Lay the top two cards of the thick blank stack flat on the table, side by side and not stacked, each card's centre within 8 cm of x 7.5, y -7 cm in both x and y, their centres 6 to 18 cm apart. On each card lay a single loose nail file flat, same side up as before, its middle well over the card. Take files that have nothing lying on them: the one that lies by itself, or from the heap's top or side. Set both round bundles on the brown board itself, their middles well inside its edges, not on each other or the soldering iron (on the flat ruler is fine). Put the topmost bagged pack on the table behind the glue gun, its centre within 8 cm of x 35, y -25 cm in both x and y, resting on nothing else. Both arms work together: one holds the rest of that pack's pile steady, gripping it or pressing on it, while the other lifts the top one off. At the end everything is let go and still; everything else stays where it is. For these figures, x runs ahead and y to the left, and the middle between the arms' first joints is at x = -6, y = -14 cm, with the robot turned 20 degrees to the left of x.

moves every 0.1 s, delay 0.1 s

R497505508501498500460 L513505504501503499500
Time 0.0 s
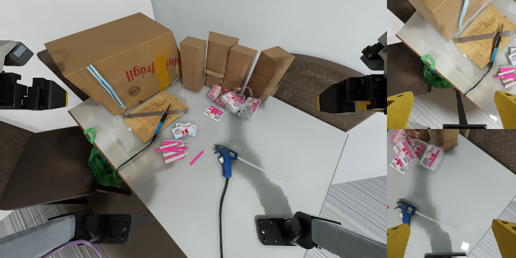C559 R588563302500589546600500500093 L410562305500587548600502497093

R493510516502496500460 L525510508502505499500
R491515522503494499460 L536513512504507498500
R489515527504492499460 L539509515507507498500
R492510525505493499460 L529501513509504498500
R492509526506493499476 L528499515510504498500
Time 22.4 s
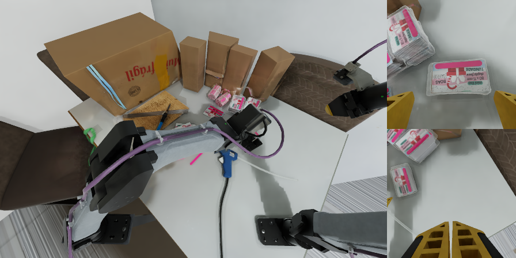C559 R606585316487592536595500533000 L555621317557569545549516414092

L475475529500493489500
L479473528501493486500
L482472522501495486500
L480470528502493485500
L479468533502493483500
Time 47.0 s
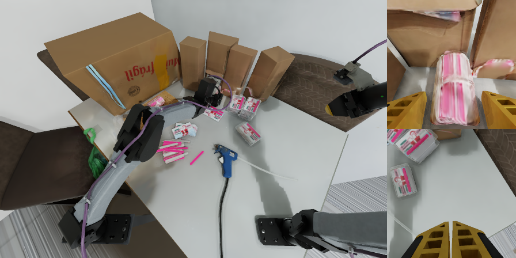C559 R606585316487592537595500533000 L527631382541546579588501453062

hold
hold
hold
L501500500500501500473
L501500500500501500473
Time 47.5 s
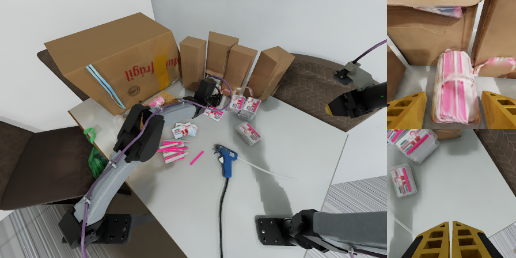C559 R606585316487592537595500533000 L527632382540547579589501454062

L501500500500501500486
L501500500500501500489
L501501500500500500489
L501500500500500500489
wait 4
L499496496
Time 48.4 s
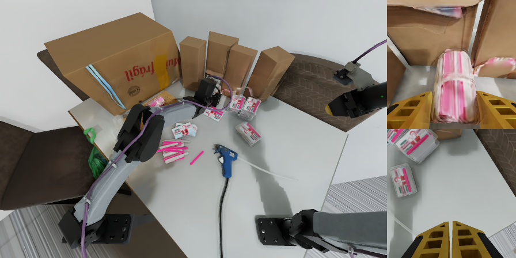C559 R606585316487592537595500533000 L527632382540547579589501454047

L497491493
L494484487
L491477481
L487469475
L486460474
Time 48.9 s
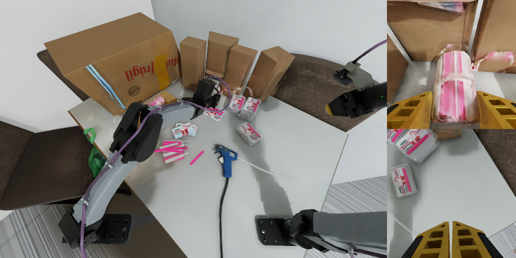C559 R606585316487592537595500533000 L525632379540548578589501454047

L486452473
L487445474504500497490
L483442473506500495490
L480439472507500494490
L484440480509500493490
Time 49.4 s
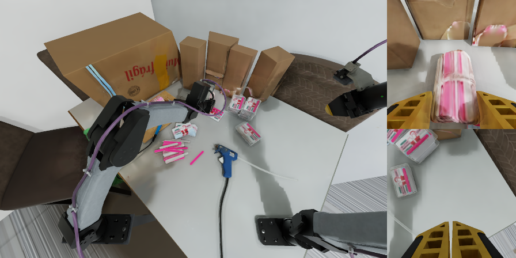C559 R606585316487592537595500533000 L516630367537557574589503454047

L482441483511500491490
L478444483512500491490
L474450479511500491490
L470449481511500491490
L468448483512500491490
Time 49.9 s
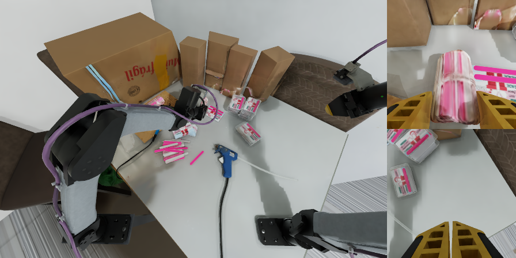C559 R606585316487592537595500533000 L505627356535558573589504454047

L469448484512500491490
L471450483512501491490
L471453482512502492490
L471456481512502492490
L469458482512502493490
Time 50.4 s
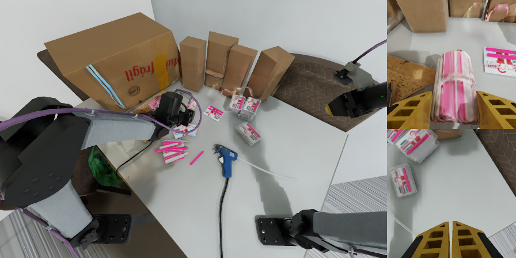C559 R606585316487592537595500533000 L490624347534557575590502457047

L468459483512502493490
L468461484512503494490
L467462485512503494490
L466465486512504494490
L467467487512504495490
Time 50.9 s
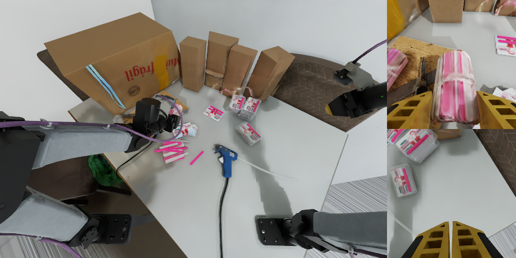C559 R606585316487592537595500533000 L474622339534556576591500459047

L466469489512504495490
L466471491512505496490
L467472493512505496490
L466474495512505497490
L467475496512506497490
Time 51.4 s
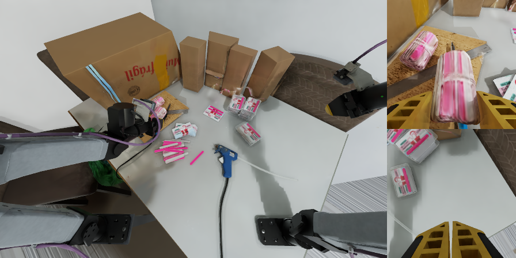C559 R606585316487592537595500533000 L457622335533556576592499462047

L468476497512507497490
L470482497512507498490
L473486497512508498490
L478488497512508499490
L489495497511508499490
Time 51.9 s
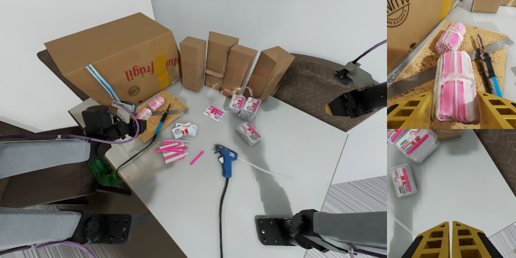C559 R606585316487592537595500533000 L439623335533554578593496463047

L499502497510508500490
L505505496509508500490
L505498498509507500490
L503491501511505500490
L503490501511504500490
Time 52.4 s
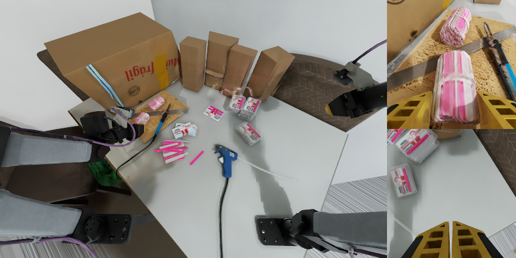C559 R606585316487592537595500533000 L437630334536553577592496460047

L504493499510504500490
L504491498509504500490
L503494497507504501490
L503496496506504501490
L503499495505504501490
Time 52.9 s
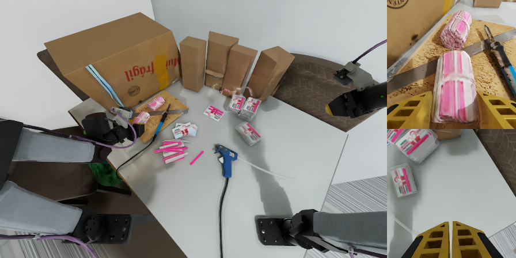C559 R606585316487592537595500533000 L437630336536550579591497460047

L503500494505503500490
L503500493504503500490
L502500492503503500490
L502500491502503500490
L502500491501503500490
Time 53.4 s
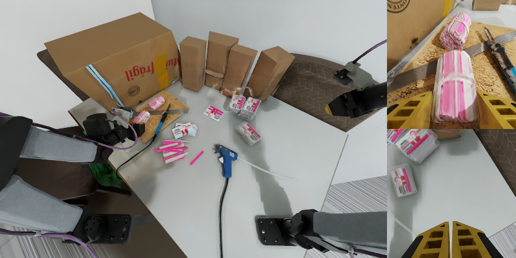C559 R606585316487592537595500533000 L437631337537547580591499459047

L502500491
L502500491
L502500491
L502500493
L502500495
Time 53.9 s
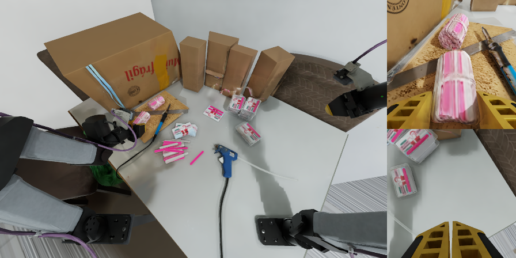C559 R606585316487592537595500533000 L437631335538546580590500457047

L501500496
L501500497
L501500498
hold
hold
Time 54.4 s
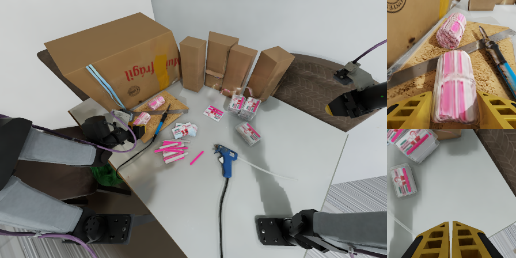C559 R606585316487592537595500533000 L437631334539546580590500456047

hold
hold
hold
L500500501500500500514
L500500501500500500510
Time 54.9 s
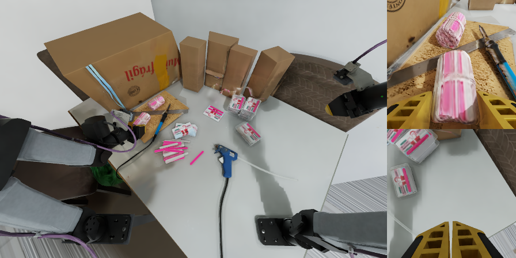C559 R606585316487592537595500533000 L437631334539546580590499456048

L500499501500500500506
L500496503
L500495504503500500500
L500494504503500500500
L500495504503500500500
L500495504503500500500
L500495504
L497481498
L495469493
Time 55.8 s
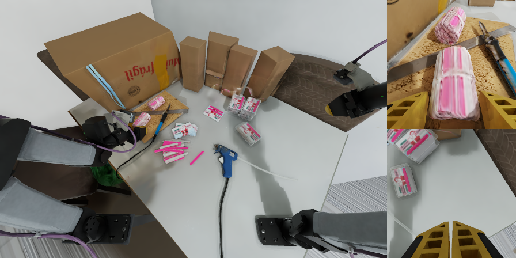C559 R606585316487592537595500533000 L437632333539548579590498456057

L495455490500501502500
L496455487495503504500
L510474486485508509500
L522490488479511512500
L532509485474513515500
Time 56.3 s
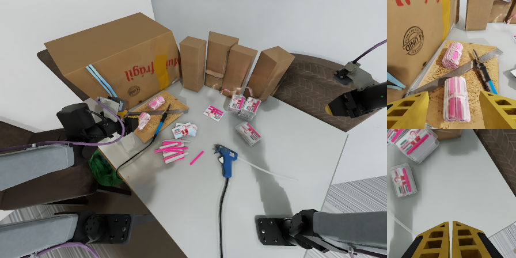C559 R606585316487592537595500533000 L436611333539543582589504455057

L535522481472513517500
L530525481472512519500
L526525484473511521500
L525527485474511522500
L524526483474512522500
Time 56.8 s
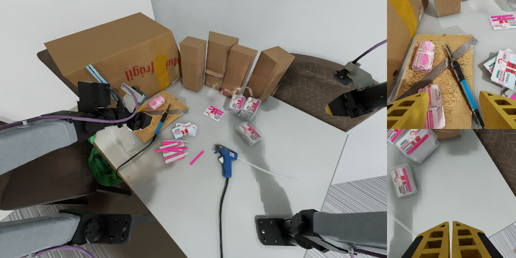C559 R606585316487592537595500533000 L454609332544568559576507436057

L522525482475512522500
L521522482475512522500
L521521481475512522500
L522520480475513523500
L521520478475513523500
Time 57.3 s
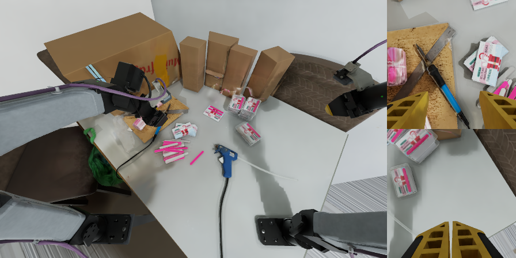C559 R606585316487592537595500533000 L468611332537586535562505422057

L521520476475513524500
L521522475475513524500
L519523475475513524500
L507522474479510520500
L495526475483506517500
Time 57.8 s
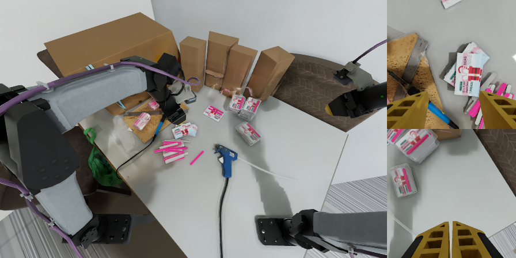C559 R606585316487592537595500533000 L485614332524596513547500412057

L487528475486503514500
L488528482490502511500
L491528486492502509500
L492528487492502509500
L493529487492502509500
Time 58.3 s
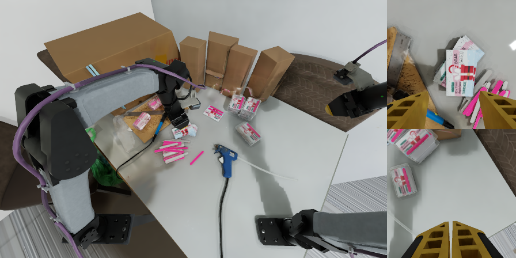C559 R606585316487592537595500533000 L486618329518598505544497410057

L493529487493502508500
L494527488493502508500
L494526489494501507500
L495524490494501507500
L494522490495501507500
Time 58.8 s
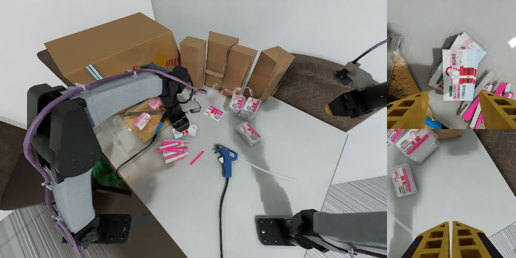C559 R606585316487592537595500533000 L486623328516599503544495410057

L494520489494501507500
L493519489494501507500
L492518489494501507500
L492518489494501507500
L492518489494501507500
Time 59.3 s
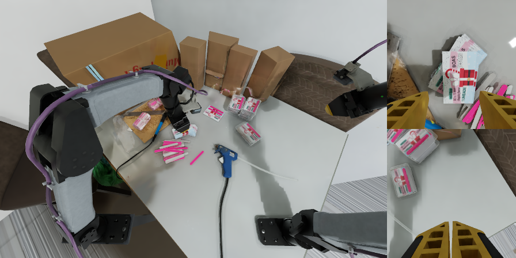C559 R606585316487592537595500533000 L486624328516599503543496410057

L493516490495501506500
L494510492496501505500
L495504494497500503500
L496500496
L497499496
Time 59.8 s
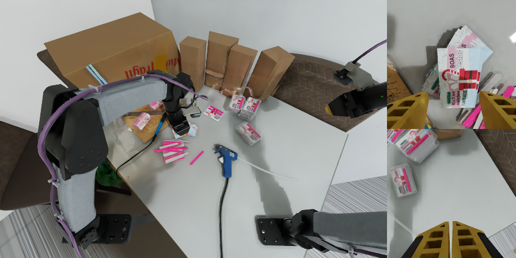C559 R606585316487592537595500533000 L485628326511599500543495410057

L498499497
L499499499
hold
hold
L501499501
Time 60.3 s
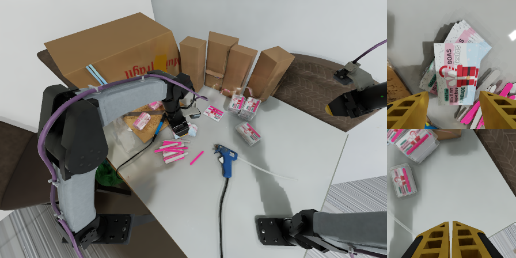C559 R606585316487592537595500533000 L484628325510600498543494410057

L501499501
L501499502
L501499502
L501498501
L501499501
L501499501
L501499501
L501499502
L501499501
L504501501501501499500
L506504501
L507506501
L507509501
L507511502
L506512503
L505511502
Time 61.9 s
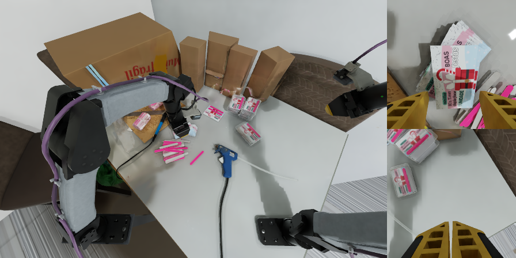C559 R606585316487592537595500533000 L485630325509600497543493410057

L504509501
L503508500
L503508499
L503508498
L502508498
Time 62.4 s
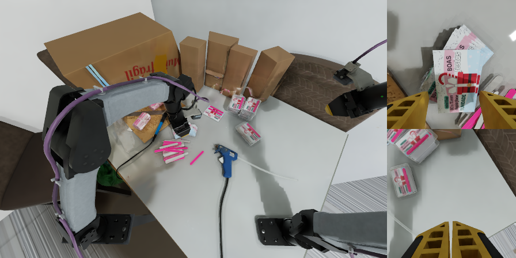C559 R606585316487592537595500533000 L486630326510599498543494410057

L502507498
L501504500
hold
hold
hold
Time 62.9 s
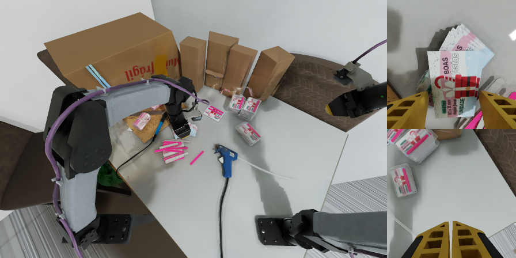C559 R606585316487592537595500533000 L486632325510599498542494409057

hold
hold
L500501499499501501487
L500500499499501500487
L500500500500500500493
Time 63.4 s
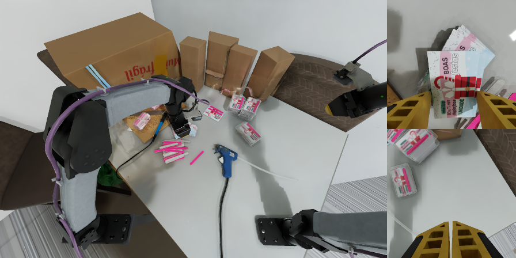C559 R606585316487592537595500533000 L486632325510599498542494409050

L500500500500500500495
L500500500500500500495
L500500500500500500495
L500500500500500500505
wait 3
L500498501
L500495503
L501492503
L501489503
L500483502
L499477500
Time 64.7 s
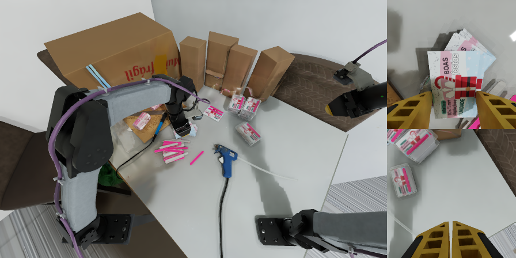C559 R606585316487592537595500533000 L487632326510599499542494409048

L498469497
L497464493
L495466477499498501500
L495468464500496500500
L495470467501497500500
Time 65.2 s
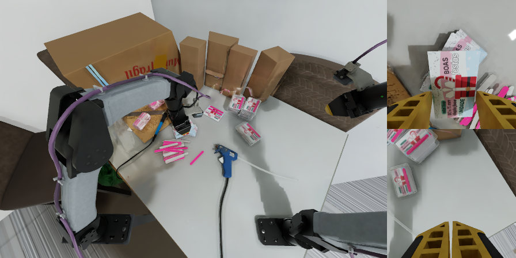C559 R606585316487592537595500533000 L487628324509600497542493410048

L497471467503495498500
L497476469505493497500
L493482460504491498500
L499481474506492497500
L502481478507492496500
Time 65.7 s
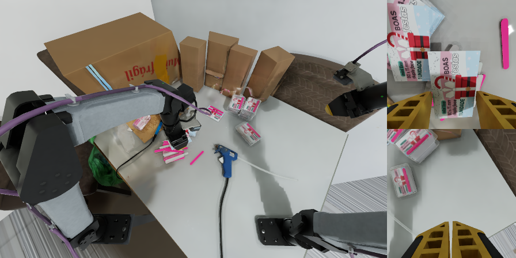C559 R606585316487592537595500533000 L483626306506600492546490412048

L501483476508490496500
L497485466507489497500
L499483475507491497500
L501483478508491496500
L499486476507490496500
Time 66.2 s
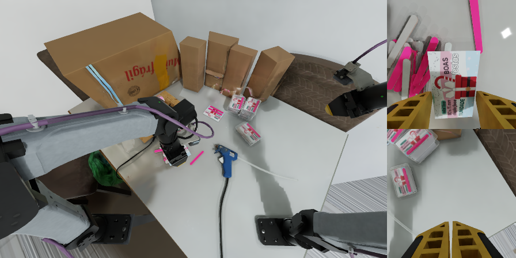C559 R606585316487592537595500533000 L483625292507600494552491415048

L496489467506489497500
L498487475506491497500
L500491478507492496500
L499497480507492496500
L497501478506492497500
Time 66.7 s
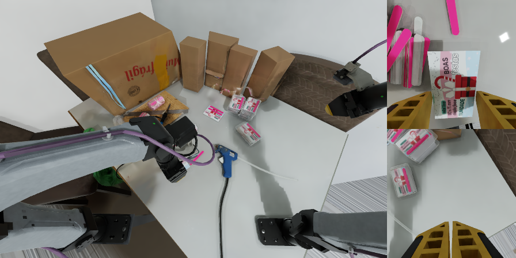C559 R606585316487592537595500533000 L482625280507600495557492418048

L501496488506494496500
L503498499507494495500
L504501505507495495500
L503504505507496496500
L503499506506497496500
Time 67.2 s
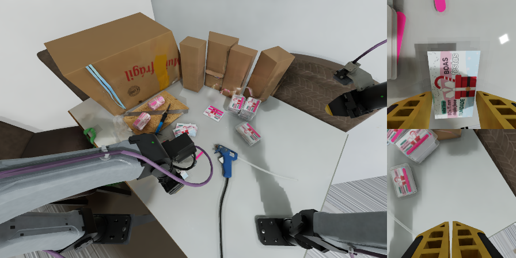C559 R606585316487592537595500533000 L480631272506600496561493421048

L504499507506498496500
L504500507506498496500
L502502506505498497500
L501503506505498498500
L502503506505499498500
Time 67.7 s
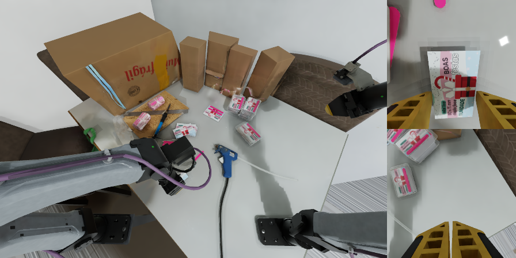C559 R606585316487592537595500533000 L480633271508600497562493422048

L502504506504499498500
L501504506504499499500
L501501506504499499500
L501499505504499499500
L500497505504499499500
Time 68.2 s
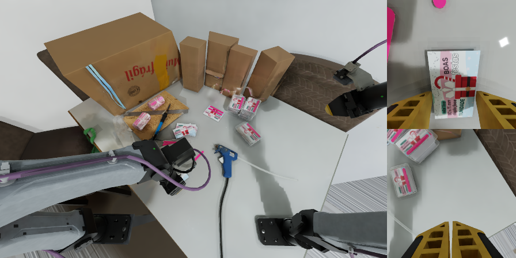C559 R606585316487592537595500533000 L481636272509600498562493422048

L500497505504499499500
L499497504503499500500
L500497505503499500500
L500497504503499499500
L500497503503499499500
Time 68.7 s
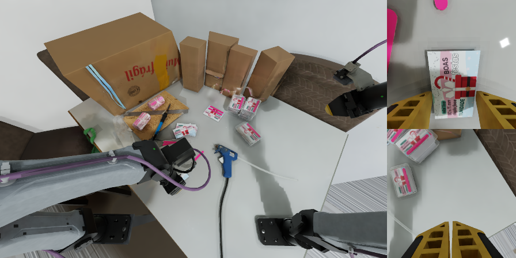C559 R606585316487592537595500533000 L481636272509600499562494422048

L500497502
L501496502
L502495502
L502495501
L502496500
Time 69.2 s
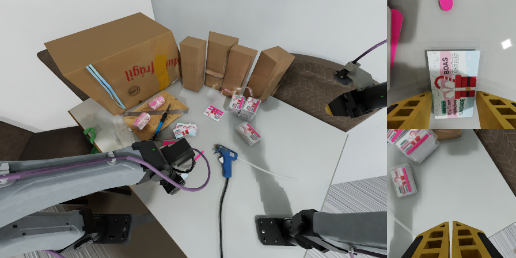C559 R606585316487592537595500533000 L480636273508600500562495422048

L501498500
hold
hold
hold
L500500500499500500514
L500500500499500500509
